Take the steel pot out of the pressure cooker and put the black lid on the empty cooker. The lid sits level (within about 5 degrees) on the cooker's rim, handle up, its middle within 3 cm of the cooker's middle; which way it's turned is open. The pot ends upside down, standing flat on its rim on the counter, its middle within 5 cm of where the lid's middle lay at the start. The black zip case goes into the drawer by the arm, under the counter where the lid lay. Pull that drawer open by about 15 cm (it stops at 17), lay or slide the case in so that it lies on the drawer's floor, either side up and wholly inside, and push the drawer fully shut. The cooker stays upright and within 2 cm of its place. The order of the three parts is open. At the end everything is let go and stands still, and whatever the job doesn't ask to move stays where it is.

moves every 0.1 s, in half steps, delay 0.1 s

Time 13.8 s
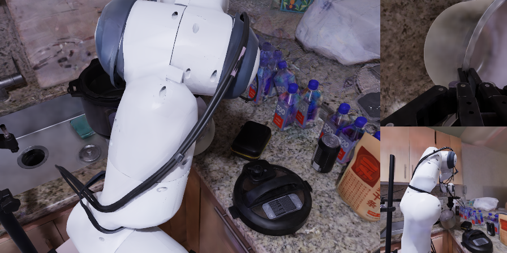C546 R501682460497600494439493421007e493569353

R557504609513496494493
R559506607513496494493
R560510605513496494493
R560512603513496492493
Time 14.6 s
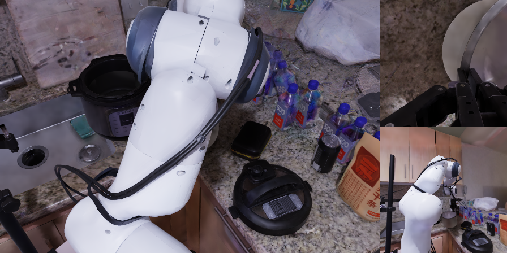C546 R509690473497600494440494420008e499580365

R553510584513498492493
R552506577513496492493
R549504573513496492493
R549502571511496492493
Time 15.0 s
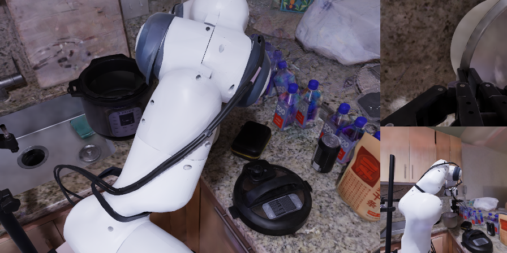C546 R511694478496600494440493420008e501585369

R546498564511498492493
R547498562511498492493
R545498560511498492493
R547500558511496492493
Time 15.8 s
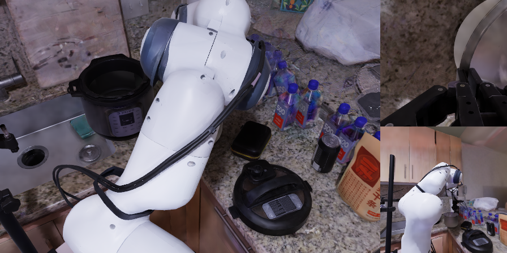C546 R514696482497600495440494420008e502589372

R539508545510498491493
R537508545510498491493
R538508543510498491493
R538508543510498491493
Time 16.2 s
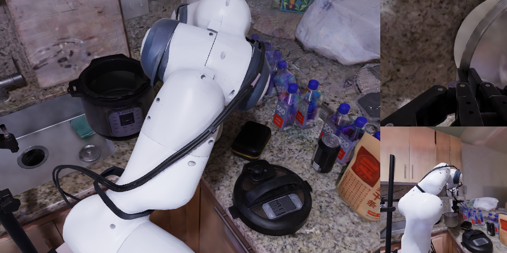C546 R514696483497600496440495420008e503590373

R534506540509498493493
R527506533509500495493
R517506523506500499493
R510506516
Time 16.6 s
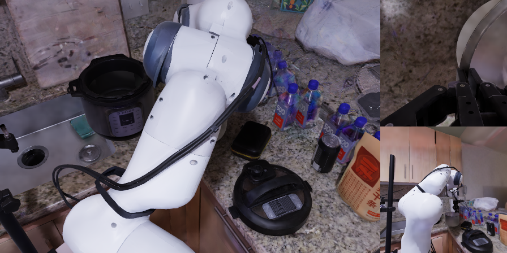C546 R518696486500600498441498419008e503592374

R506506511
R505506509
R503506509
R503506507
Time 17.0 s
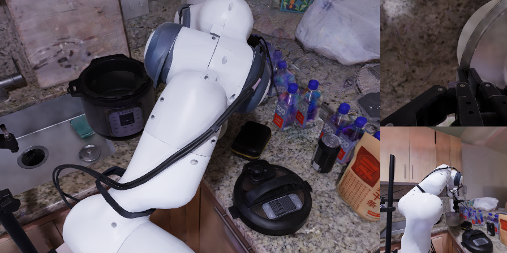C546 R518696487500600498441499419008e503593375

R503506507
R503506507
R503506507
R503506507
R503506507
R503506507
R503506507
R503506507
R501506506504500501523
R501506506504500501523
R501506506504500501522
R502496502502500500513
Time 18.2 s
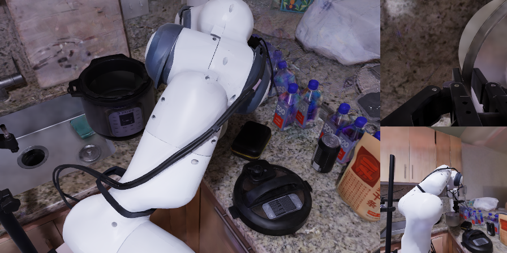C546 R519698488500600499441499419022e504594375

R500480500502500500505
R500472500
R498474498
R497480493
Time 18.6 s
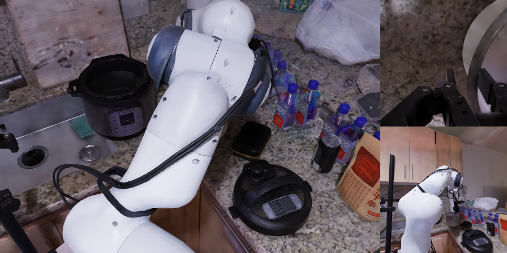C546 R519699489500600500441500419031e504595376

R493488491
R494494489
R494500487
R494502487
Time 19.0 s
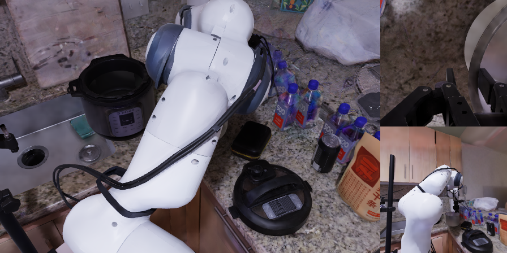C546 R519697489500600501441501419031e504594375

R496468487
R496430489
R499408484500506500500
R500400478500512500500
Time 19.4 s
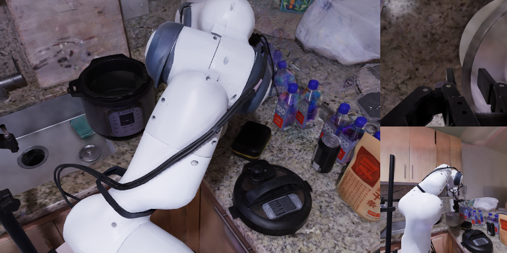C546 R519693488500600500441500419031e504592373

R505424458502526500500
R508452438502540502500
R513476421502550502500
R516490415504556501500
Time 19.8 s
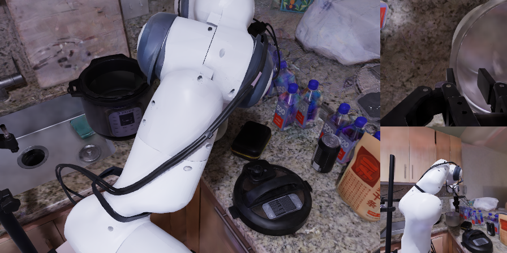C546 R520681482500600499433500426031e502584367

R518492416506560499505
R520492414509562497505
R520488414509562497500
R520486414509562497500
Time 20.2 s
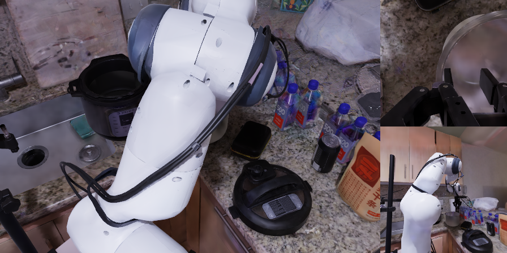C546 R524680470500600500416500446036e500575359

R520482416509562497500
R521482418509562497500
R521482420511562498500
R521480420511562498500
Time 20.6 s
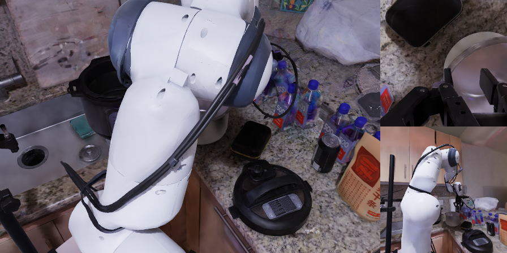C546 R527679456501600500404501472036e495568349

R521480422511562498506
R521480424511560496506
R520478426511560496505
R518478428511560496500
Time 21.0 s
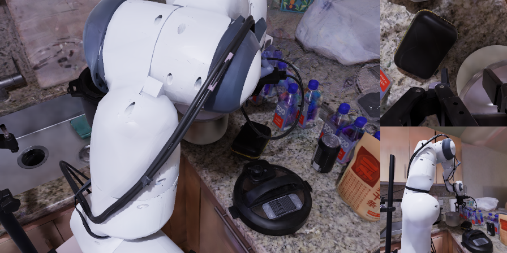C546 R531678443502600501400502500042e490562341

R520476428511560498500
R520476430511560498500
R521476433511560496500
R521476433511562496500
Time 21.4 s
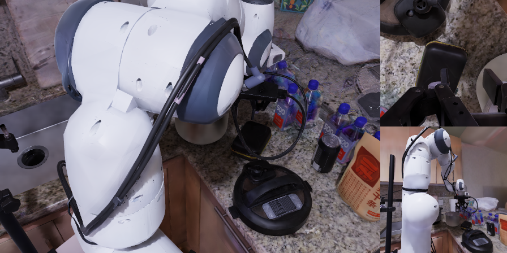C546 R534678431503600501403503524042e485559334

R521476435513560496505
R521476435513560496505
R523474435513560496500
R523474435513560496500
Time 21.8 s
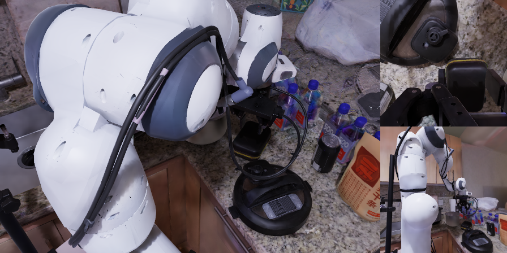C546 R537676416505600501416504554048e478557325

R523474437511560496500
R522474439511560496500
R521474445511556496500
R520474453511550496500
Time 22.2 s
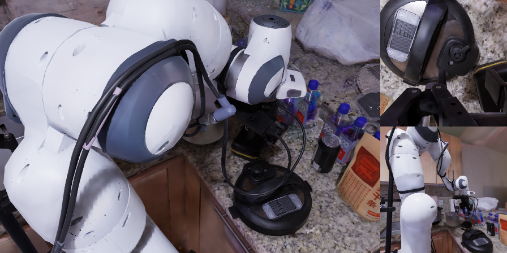C546 R541675403507600501434504575048e471556319

R518474464511542496500
R512476486511530496500
R511478494511526498505
R512480500511524498505
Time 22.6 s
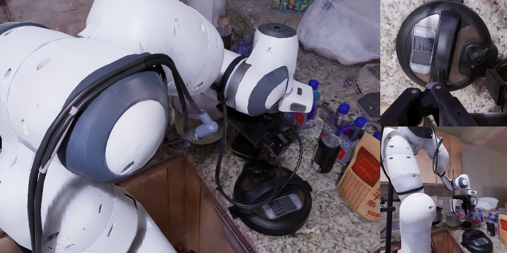C546 R542674395508600500449504586048e466556314

R514480500509522497500
R514480502509520497500
R513480504509518497500
R513480504509518497500
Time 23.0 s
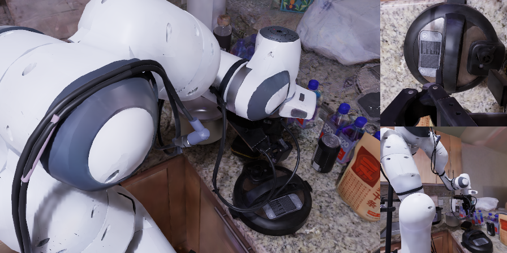C546 R543674391508600500457503590053e464556313

R513480504509518497500
R511480508509516497500
R510480514509512497500
R509480520509508497500
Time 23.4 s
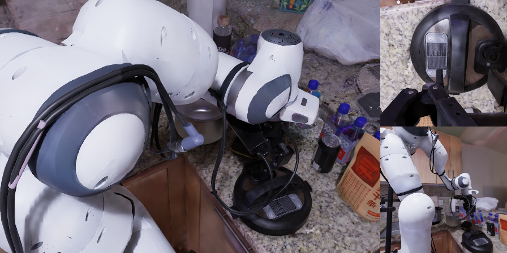C546 R544674388509600500462503593053e463556312

R509480522509506497500
R508480524508506499500
R508482524508506499500
R508484524506504499500
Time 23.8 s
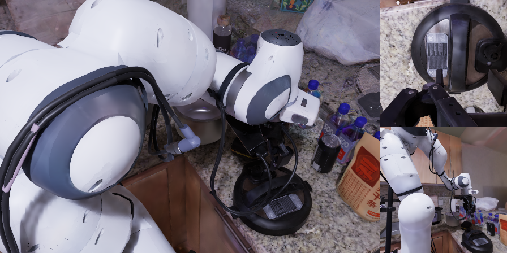C546 R544673388509600501464502593053e462556311

R507488519
R503492517
R500498510
R499502506
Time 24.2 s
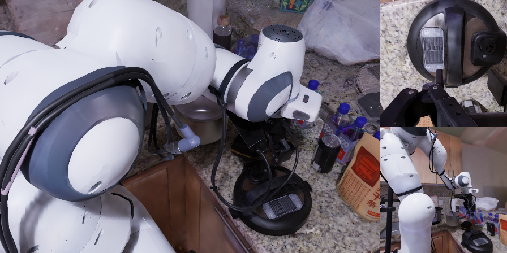C546 R545671390510599504465500594053e462556311

R500504502
R500504502
R500504500
R500504500
hold
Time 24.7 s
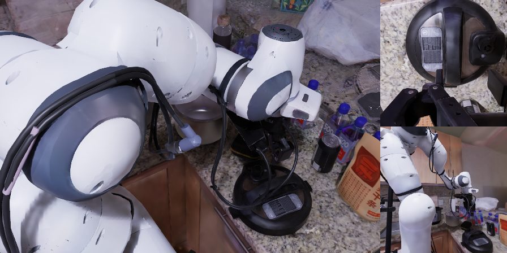C546 R545671391510599504465500594053e462556311

hold
hold
hold
hold
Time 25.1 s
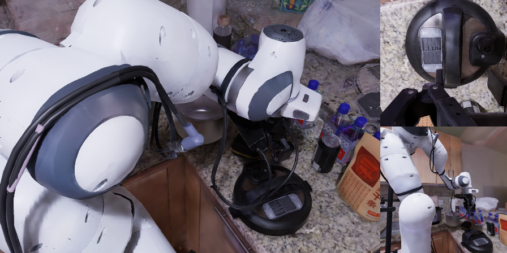C546 R545671391510599504465500594053e463556312

hold
R508528501501500496500
R517556505501500494500
R523576506503498492500
R530596505502498490500
R534602502500498488500
R532598501500498488500
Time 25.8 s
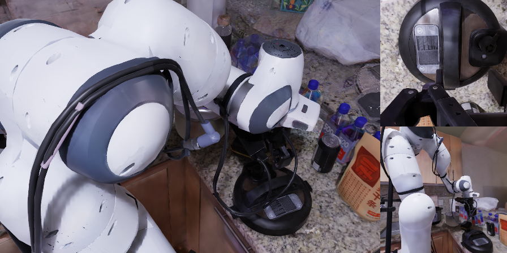C546 R548681393512599506465498594053e469556316

R532596505502498488500
R527590507502496488500
R523582506502496488500
R517572507501496492500
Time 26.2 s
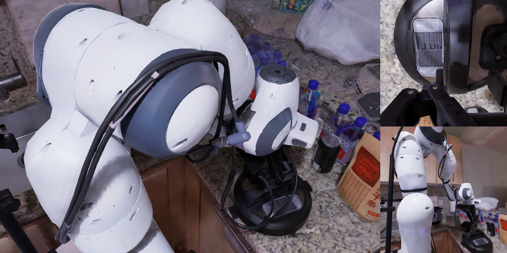C546 R553694393516598506465500594053e480557324

R511560506
R507548507
R507530509
R506522511
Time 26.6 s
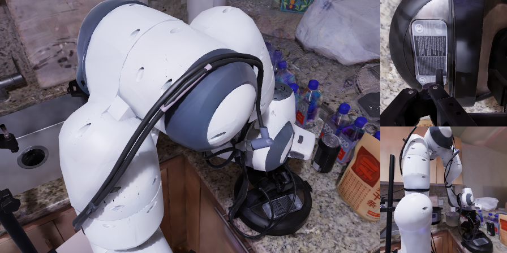C546 R554703393518598506464501593053e489558328

R507518509
R507518507
R507520505
R508522503
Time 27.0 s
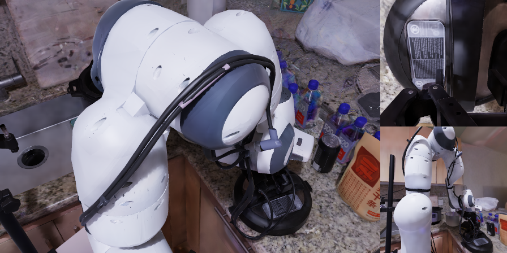C546 R554706394518598506464501593053e493560330

R508522503
R505516505
R503510505
R501504506
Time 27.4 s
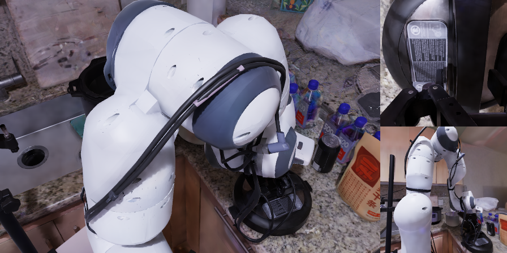C546 R555709394518598506465501594053e496561331

R501500506503498496460
R499498506503498496460
R499498504503498496460
R497500504502498498461
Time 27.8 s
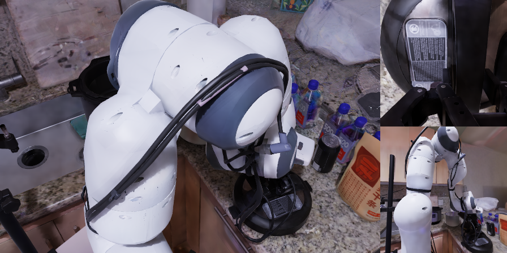C546 R556709394519598506465501594035e497561332

R498500500502498500470
R496500499502498500470
R496500499502498500470
hold
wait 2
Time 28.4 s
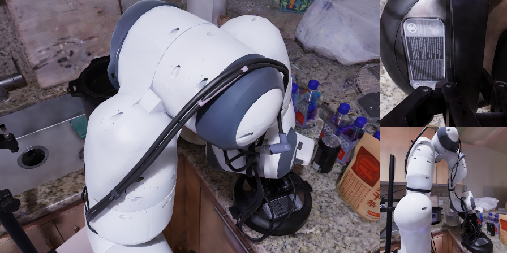C546 R556709395519598507464500593031e497561331

hold
hold
hold
hold
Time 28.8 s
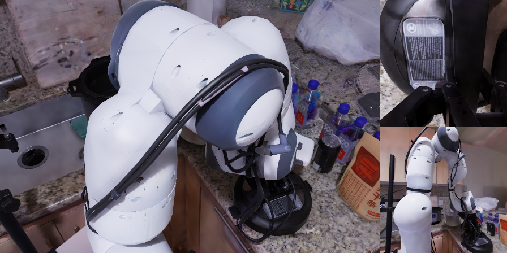C546 R556709395519598508464499593031e497561331

hold
hold
hold
hold
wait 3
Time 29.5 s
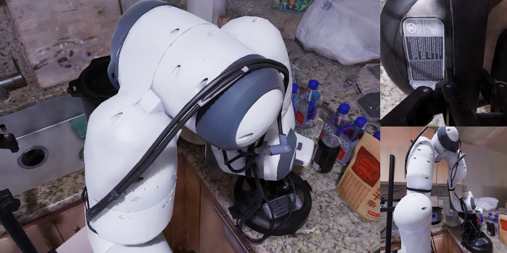C546 R556709395519598509463499593031e497561331

hold
hold
hold
R498476498
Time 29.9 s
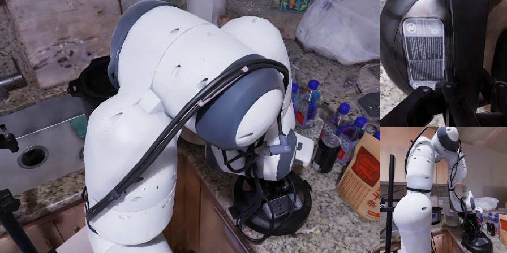C546 R556709395519598509463499593031e497561331

R498450498
R500408498
R508368501
R508330511502500490490
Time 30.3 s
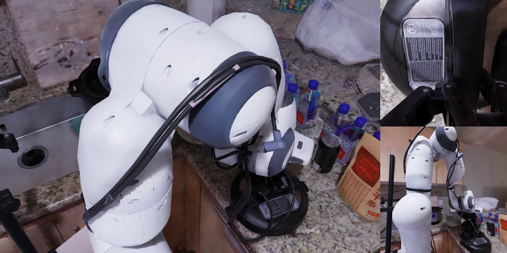C546 R553707394514599507464499593031e493560330

R510352512502500486490
R501344518504500487490
R492340525504500488490
R485328530506500491490
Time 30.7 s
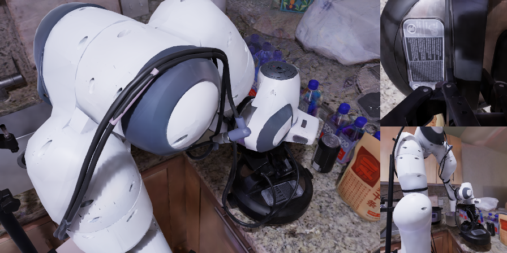C546 R552690394515599505464501593031e477556323

R495356530506500491490
R490354539508498491490
R483356544507494493490
R462362557507488493490
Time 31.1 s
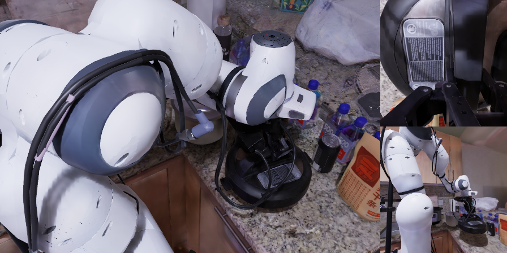C546 R547674397516599505463502593031e465556316

R448368571507482493490
R439390575507478493490
R435412576507474493490
R437428575507474493490
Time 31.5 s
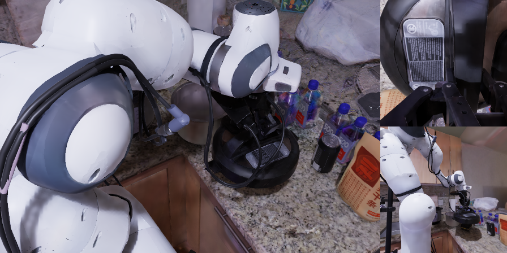C546 R539664403516599506456502590031e459557311

R439436573507474495490
R441438575507474495490
R441438577509474495490
R463440565509480495490
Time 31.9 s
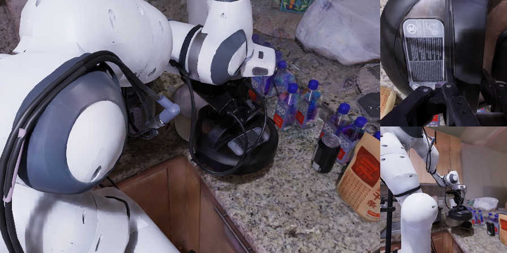C546 R524660412515599508442502581031e456558309

R461440565509480495490
R458442568509480497490
R447440576509476497490
R460444569509482497490
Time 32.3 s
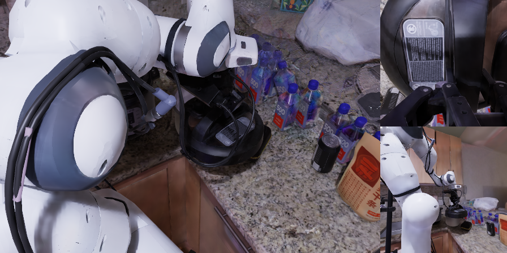C546 R516659417514598510433502574031e456558308

R455444574509480497490
R453446577508478499490
R443446586508476499490
R459448574508482499490
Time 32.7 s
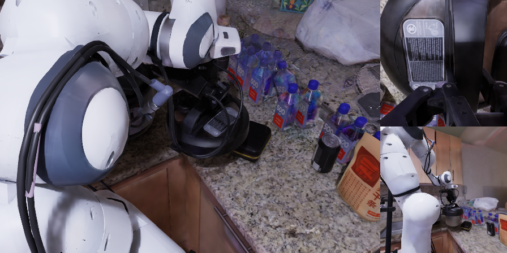C546 R506657423513598512425502566031e456558308

R455448578508482499490
R453446579508480499490
R441446588508476501490
R457446576508482501490
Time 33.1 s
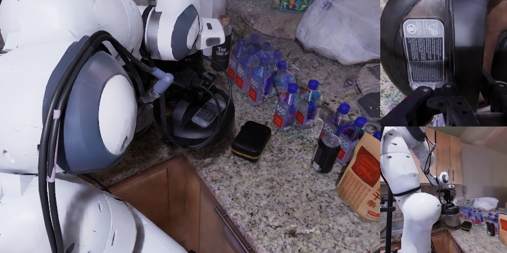C546 R497656430512598514418502557031e458557310

R453448579508482501490
R450450583508480499490
R441450590508476499490
R457450578506482499490
